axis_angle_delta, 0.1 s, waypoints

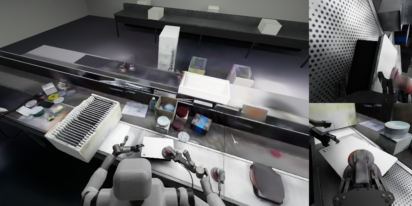R 372 -259 146, 69 67 -25, 69 -72 -3, 39. L 465 24 64, 35 -73 -59, 23 -54 81, 72. Camera -123 -56 1286, 70 -4 -72, -2 -100 3

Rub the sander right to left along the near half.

right position: 0.0 0.7 -0.1; rotation: 0.23 0.89 0.39 0.5; gripper: 0.0
left position: -1.2 0.7 -2.5; rotation: 0.85 0.51 -0.10 4.2
